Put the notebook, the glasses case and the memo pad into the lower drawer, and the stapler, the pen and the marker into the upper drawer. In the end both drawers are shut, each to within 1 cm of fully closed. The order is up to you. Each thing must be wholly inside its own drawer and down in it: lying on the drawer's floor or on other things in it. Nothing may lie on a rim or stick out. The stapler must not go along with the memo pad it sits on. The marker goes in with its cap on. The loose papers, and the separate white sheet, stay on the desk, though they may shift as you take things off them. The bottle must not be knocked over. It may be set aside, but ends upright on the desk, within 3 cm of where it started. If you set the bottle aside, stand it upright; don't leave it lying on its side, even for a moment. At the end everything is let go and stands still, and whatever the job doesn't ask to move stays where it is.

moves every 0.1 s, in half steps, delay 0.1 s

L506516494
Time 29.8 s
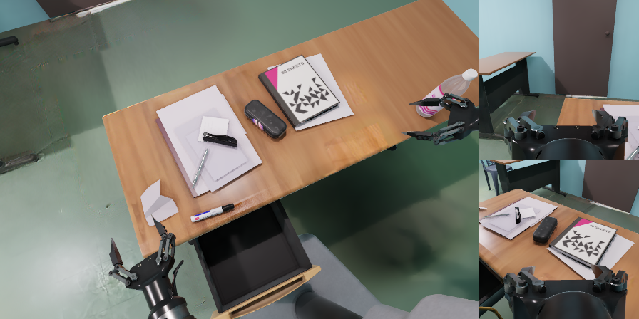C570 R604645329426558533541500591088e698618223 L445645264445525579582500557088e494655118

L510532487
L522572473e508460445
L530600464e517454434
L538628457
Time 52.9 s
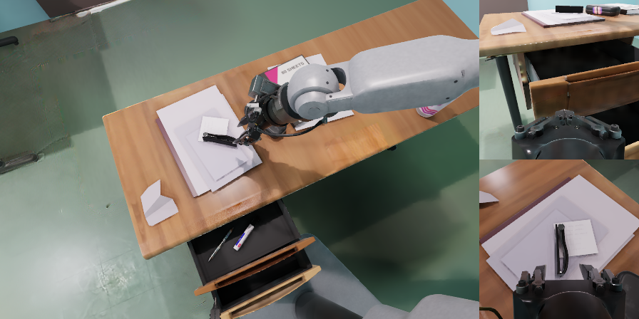C570 R496674328453588509521501598053e618571316 L486710220493547588600500508000e482605097

R483512518
R495504509
hold
hold
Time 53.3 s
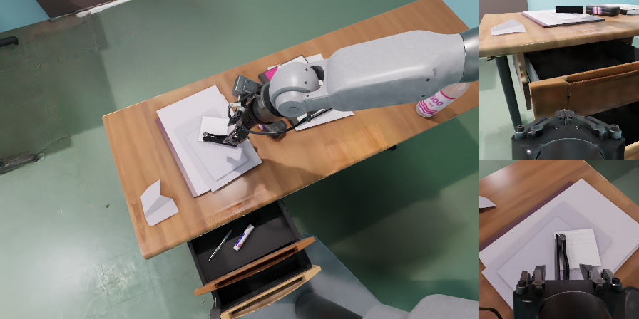C570 R491676330454588509521500598053e607567315 L486710220493547588600500508000e482605097

hold
R491520504498498499500
R481540505498496499500
R480552507501494498500e448502494
R483550506e448498491
R491536508501496498500
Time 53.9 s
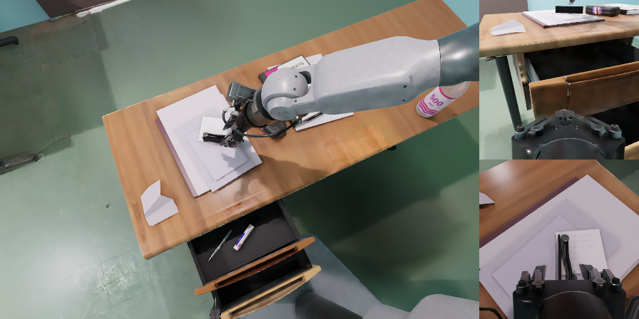C570 R487684330454588508517500599053e600569315 L486710220493546588600500508000e482605097

R493526508
R497516505500500500460
R498506499500500500460e487492495
R500500500500500500460e490488494
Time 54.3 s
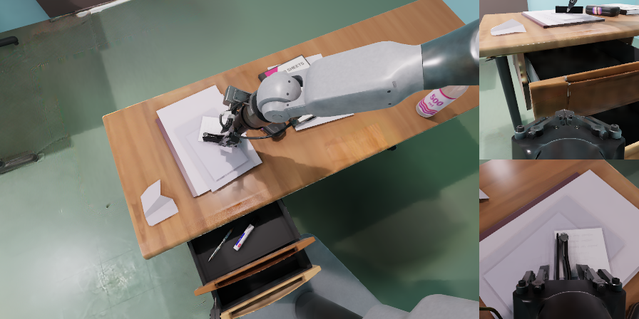C570 R486688331454589507516501599033e596570314 L486710220493546588600500508000e482605097

R499498502501500498478
R499498502500500500480
R498498499502500501480
R500498500500500500480
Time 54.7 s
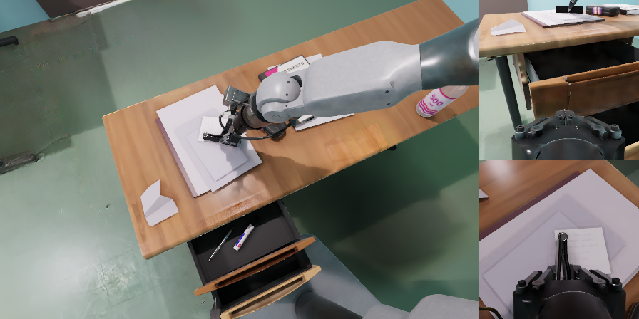C570 R487688331454589507516501599021e595569313 L486710220493546588600500508000e482605097

hold
hold
hold
hold
